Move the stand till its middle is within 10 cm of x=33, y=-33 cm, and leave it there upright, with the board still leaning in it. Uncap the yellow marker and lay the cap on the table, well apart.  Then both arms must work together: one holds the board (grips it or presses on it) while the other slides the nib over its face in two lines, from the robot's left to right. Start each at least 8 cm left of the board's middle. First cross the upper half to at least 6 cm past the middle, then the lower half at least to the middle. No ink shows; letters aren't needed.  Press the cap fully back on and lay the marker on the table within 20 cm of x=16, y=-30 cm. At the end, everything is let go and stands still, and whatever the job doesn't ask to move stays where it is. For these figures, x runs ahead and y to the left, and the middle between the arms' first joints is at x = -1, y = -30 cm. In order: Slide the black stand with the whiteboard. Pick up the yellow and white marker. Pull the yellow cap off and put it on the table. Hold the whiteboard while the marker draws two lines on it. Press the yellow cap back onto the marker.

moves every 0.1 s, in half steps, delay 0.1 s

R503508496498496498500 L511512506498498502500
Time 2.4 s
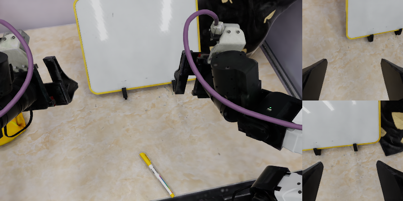C555 R524627361478531592597518517088 L445628351523542588595471489087

R506514493497492495500 L520524510495496505500
R511532484492482488490 L546552526485490511489
R517546475490474482490 L565570540483484515489
R521558468486464477484 L580578557482476519482
R520568461485458474490 L582574570484470519489
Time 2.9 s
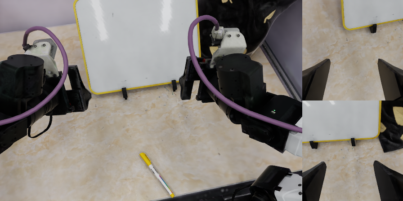C555 R527632359473536589596515523077 L453641352519554582597478492076

R517572459483454472485 L582568578486466520483
R513576456481450472491 L580570578486464520489
R509572455481448472486 L574574568483464521484
R509568457483450474492 L566578556481466523491
R504552462488456479492 L543560539486470520491
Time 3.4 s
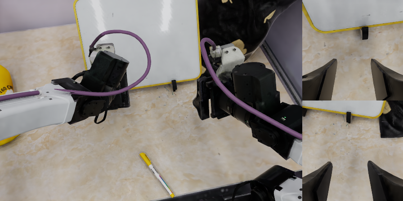C555 R533645353462551577591505541056 L474660365501568574600493506052

R498538469491464484500 L525542526489474516500
R494520478496474491500 L500516510494480511500
R495508487499482496500 L490498508499484506500
R495504493500488498500 L483490505503488505500
R497502495502492498500 L486488507504490503500
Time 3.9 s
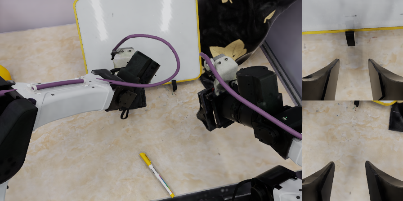C555 R534651349455559567584501555051 L481668368490573568599500514046

R496502497 L488488508504492503500
L490488508504494503500
L492488509504494503500
R498496502 L494490509
R498496502 L497494505
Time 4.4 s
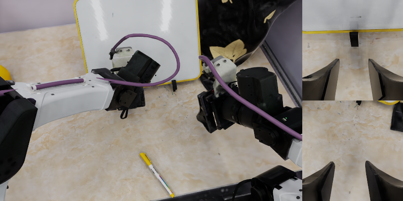C555 R533652348454559566582500557051 L480667369487572568599501517046

R500496502
hold
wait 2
L498506508
L497512514
L496526530500500500492
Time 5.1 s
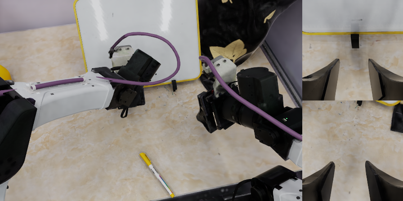C555 R533651348453559566582500558051 L480667369486571569598502518046

L493538543500500500492
L497536546500500498492
L500528541
L508510528503506496500
L515500517503508495500
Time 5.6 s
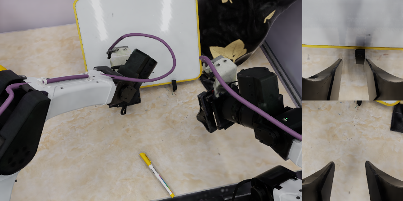C555 R533651348453559566582500558051 L477673374482572567598504522037

L516498511503508495500
L513500509501508494500
L513500509501506496500
L513500507501506496500
L509502506501506496500
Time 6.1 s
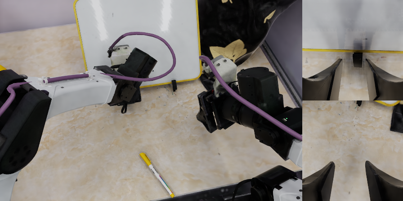C555 R533651348453558566582500558051 L478673376484571568598503521037

L507502506
L504504503
L498504500
L496506497
L497506495
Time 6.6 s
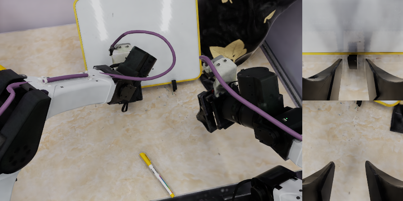C555 R533651348453558566582500558051 L479672377487571569598500518037

L497506495
L497506495
L497506495
L497504495
L497504495
L496504497
L496504497500498502464
L496504497500498502464
L496504497500498502478
L497502495500500502487
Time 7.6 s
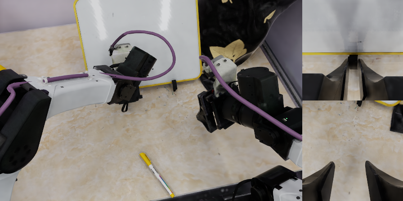C555 R533651348453558566582500558051 L479673377487571569598500519014

L496502497500500502487
L496502497499500504487
L496502491499498504490
L495502487499496504490
L492502472499490504490
L488502457499486504490
L480500437497478505490
L476498417494472507490
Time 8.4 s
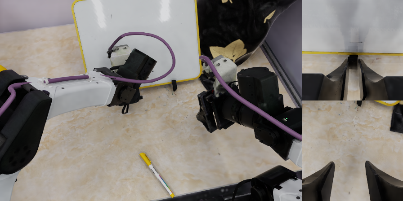C555 R533651348453558566582500558051 L479673376486570570597497523014

L471498402492468509490
L465496391490466510490
L459496383487466512490
L453498382487466516490
L453498392487468516490
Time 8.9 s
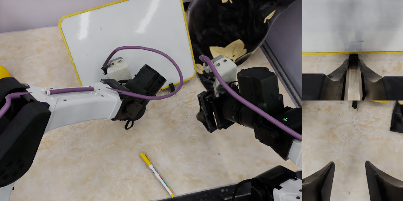C555 R533651348453558566582500558051 L480673364476569568591492541013

L453496402487472516490
L453496421487478516490
L453494431485484515490
L456494444486490518490
L459494453484494517490
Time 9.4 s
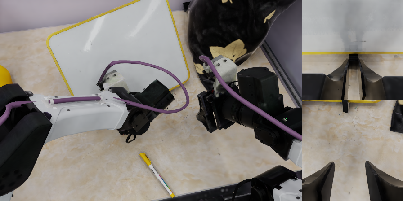C555 R533651348453558566582500558051 L479673354467570564584491553013

L462494457486498518490
L463494462486498518490
L463494462484500517522
L463494462484500517522
L464494466487500516520
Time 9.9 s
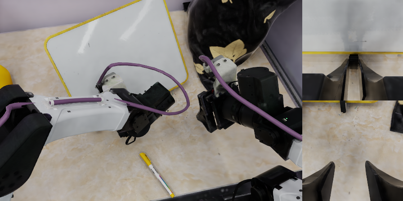C555 R533651348453558566582500558051 L477674352464570562583494555023

L480490478492500509500
L489490485495500505500
L499492496
L504494503
L509494506
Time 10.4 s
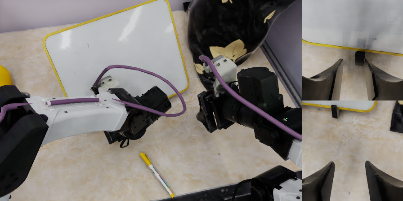C555 R533651348453558566582500558051 L472673348459571557583503555034

L509494506
L511494506
L509494508
L509496508
L509496508
L509496508
L509496506
L509496506
L507496506
L507496506
L505498505
L504500503
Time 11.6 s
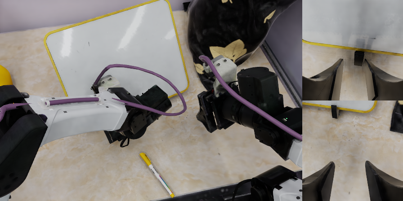C555 R533651348453558566582500558051 L473673348459571558583503555034

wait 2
L505492495
L510482490
L513462476500508498505
L512446462502514498505
R492504490 L492444447502540498505
R485506483 L468454436504562503500
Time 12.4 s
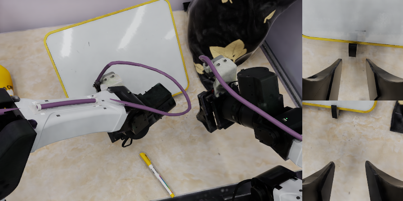C555 R533651348453558566582500558051 L476666346465570562586497551038

R468516459 L445476431505590507500
R455526440 L452482445510608502500
R450540424496506497500 L462484455513622499500
R457546424495514497500 L469480463515628497500
R464548429495522495495 L475478464517634497500
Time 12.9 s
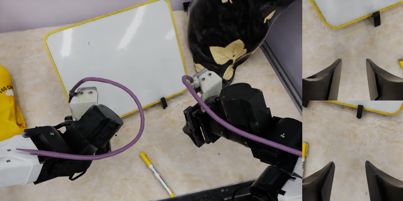C555 R522651338445555563575501566051 L462659330502569572600495502039

R469550434497526495495 L479480453519640498500
R470550439499528494495 L480486441518646500500
R469546443503530496500 L478492426516650501500
R466536448506530501500 L481500414512650500500
R459522453507528507500 L484508401506650499500
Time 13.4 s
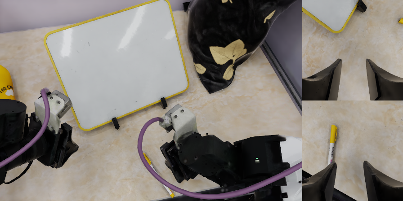C555 R511661319449562559574498567045 L450651325550560562578499438039

R461500470507526514500 L501500408504628493500
R463486482509524518500 L512490421505608487500
R478480499507520516500 L519492437504576482500
R492484509508516510500 L523494450502548482500
R500486512509512506500 L523494466499528484500
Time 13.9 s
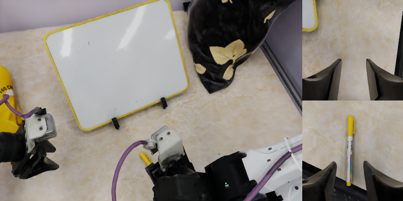C555 R505665311453562563579499561045 L445652315573563525531502405039

R504488511509508504500 L519494479497516485500
R504488511508506502500 L515494489497510487500
R502490509508506502500 L514494491495508487500
R502490509508504502500 L513496495495504487500
R503494505506504499500 L509496496496502491500
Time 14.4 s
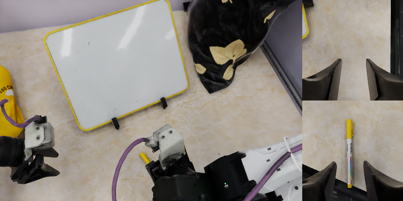C555 R504664312453559565581500558045 L447651312577560519522502402039

R505498503 L507496497497500493500
R505500503 L504498499
R506504501
R506506501
R504506501
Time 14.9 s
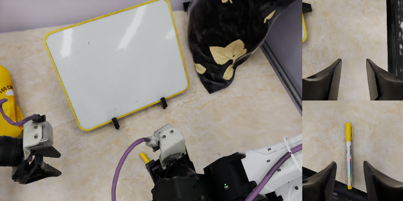C555 R504663313454557568582499557045 L448650312580557517521500402039

R502504500
hold
hold
hold
hold
hold
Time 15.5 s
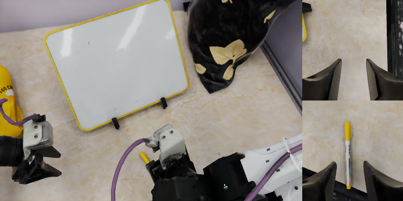C555 R505664313454558568582498557045 L448650312580557517521499402039

R500510498
R498518498
R497540495498496500494
R495556495500496502494
R497564493497496504492
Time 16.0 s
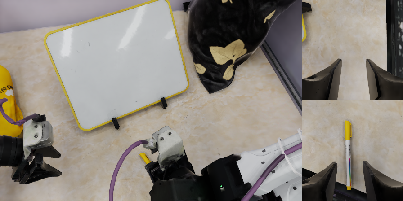C555 R505666313455558568582497557041 L448650312580557517522499402039

R495560493497496504500
R491536494498496508500
R489522494498496510500
R493512494496496507500
R497508495497496505500 L498504498
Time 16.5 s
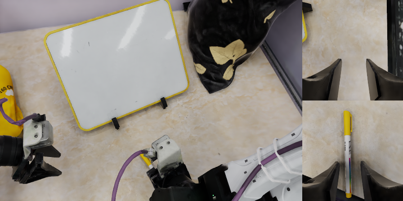C555 R504674313455558568582497557035 L448650312580557517522499402039

R501510496 L498504498
R505512497
R507512497
R509514496
R507510495
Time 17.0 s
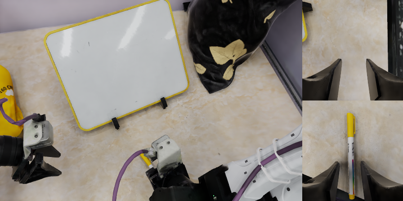C555 R504674312453557567582499558035 L448651312580558518522500402039

R501506496
hold
hold
hold
hold
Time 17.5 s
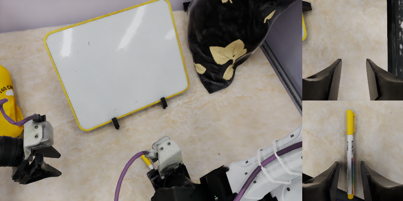C555 R504675312453558566581499559035 L448651312580558517522499402039

hold
hold
R502502498500500498465
R502502498500500498465
R502502498500500498478
R502502500500500498492
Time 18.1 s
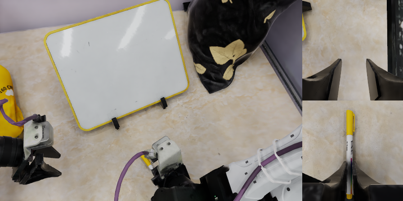C555 R504675312452558566581499559009 L448651312580558517522499402039

R502502500500500498492
R502502500500500498492
R502492500
R502482500
R497468504500488498492
R493454507500476500492
R476452516500450502492
R469460522502430502492
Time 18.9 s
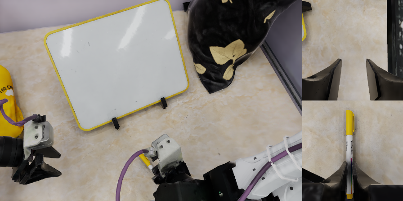C555 R504672312449559562577500563009 L448651312580558517522499402039

R463476523506408499492 L514506503
R448476514508392502492 L525512505
R434468505508382510492 L559528512
R427462499507374516492 L583540521
R426456495509374518492 L599546533
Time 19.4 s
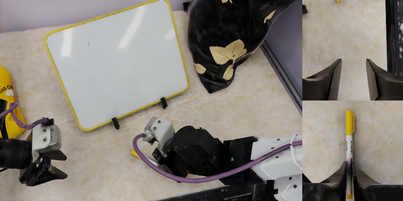C555 R503673320432566533545501589009 L453654311580558515519499402039

R419444496507376524492 L604546548502490498500
R433448488509394524492 L585532554507486497500
R450454486508414522492 L568518555509486496500
R469462483508442520492 L539498547511486494500
R478466487507462516492 L523490535509490494500
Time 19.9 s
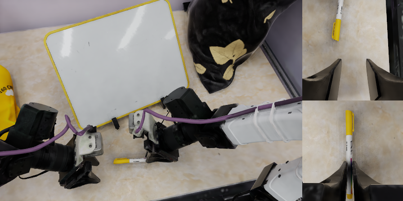C555 R494670322423563491492505600009 L469664313579560512517497402039

R483470492507478514492 L514490523507492495500
R484470501505486513492 L509492514505494497500
R480470506505490513492 L508496510
R480470506506492511492 L507496507
R482474509506496511492 L505496507
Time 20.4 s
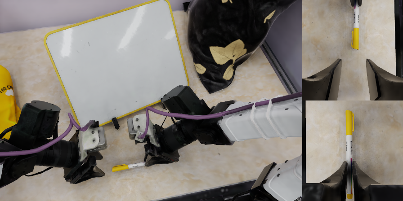C555 R494669320422560482480504598009 L470663316580558517521499402039

R489482506505498507492 L504498503
R495490503
R495492503
R495492503
R497492504
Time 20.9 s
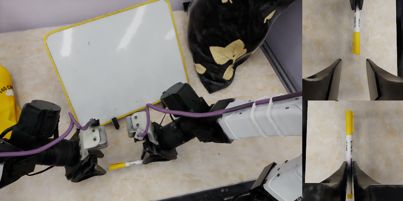C555 R492667320421559481478502598009 L471663317580558518522500402039

R497494504
R497496504
hold
hold
hold
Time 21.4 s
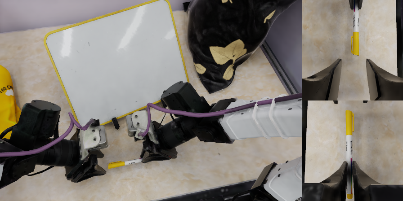C555 R492666321420558482478501598009 L471663317580558518522500402039

hold
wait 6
L508504502500502502495
L514506501500502502495
L531512506500502500493
L544510515
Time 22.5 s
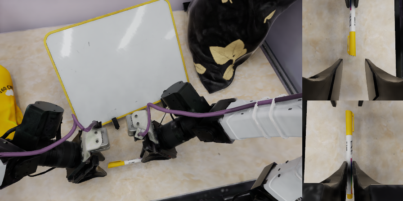C555 R492666321420557482479500598009 L472665316579559516520499402035

L545504521
L540496525507496495500
L532482525507498493500
L524478523507498493500
L516476522506498493500
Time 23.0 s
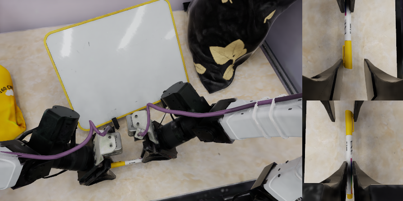C555 R492666321421558482479501598009 L476669315578561514520498402032

L516474520507498493500
L516476520507498493500
L514476519507498493500
L514476519505500495500
L509482514505500495500
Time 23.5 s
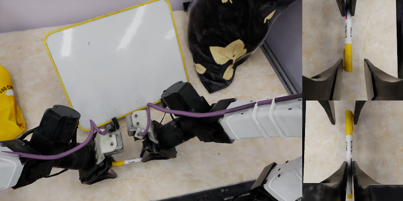C555 R492666321420558483479500598009 L478668317579560515520499402032

R502502498 L506488509
R503502496 L500500498
R503502496 L499504496
R503502496 L497504495
R502502498 L497504495
R502502498 L499504494
R503502496 L499504494
R503502496 L499504494
R503502496 L497504495
R502502498 L499504496
L499504494
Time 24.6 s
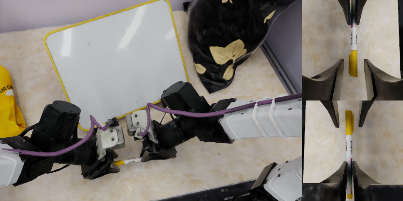C555 R492666321420558483479500598009 L479666319580558517520501402032

L499504494
L499504496
L497504495498500502468
L497504495498500502468
L497504495498500502481
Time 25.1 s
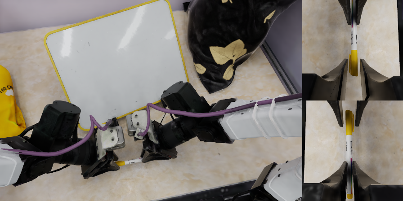C555 R492666321420558483479501598009 L479666318580558517520500402016

L497504495498500502489
L497504495498500502489
L497504495500500502489
R500502498498500500492 L495506495498500502490
R504504499498500498492 L493508494497498504490
R508508502499502496492 L489512496497496505490
R512512500499504494492 L487516493494496507490
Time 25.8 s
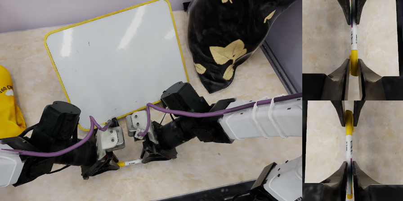C555 R492667320421558482479502598009 L479666318580558516520500402013

R514514503498504491492 L483520492494496509490
R518518504498506489492 L479522492492494511490
R522520502499506487492 L475526491491494513490
R526522503499508487492 L471528490491494513490
R532522504499508487492 L468528489491492513490
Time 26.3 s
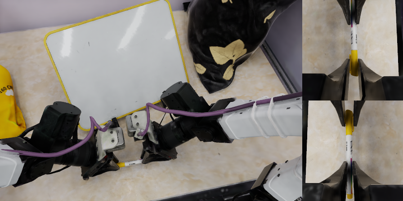C555 R492667320421558481478503598009 L479666318580558516519500402013

R536524505499508487492 L464528488489492512490
R541522508499506487492 L456526487491492513490
R547520510500506488492 L450524486491494513490
R541514508504504493492 L444518486494496511490
R525502505506500499492 L453504490499500504490
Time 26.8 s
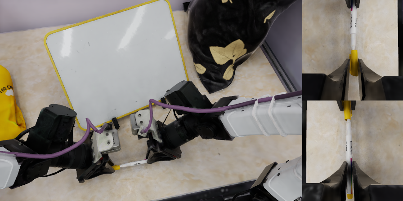C555 R496668321423560481481506598009 L475669316578560516522498402013

R518494502507498504492 L455502493
R517494495505496505492 L458506493503502496490
R518494493503496507492 L450516494505504495490
R516494491503494507492 L442524492507504493490
R517502489501496504492 L446522495507504493490
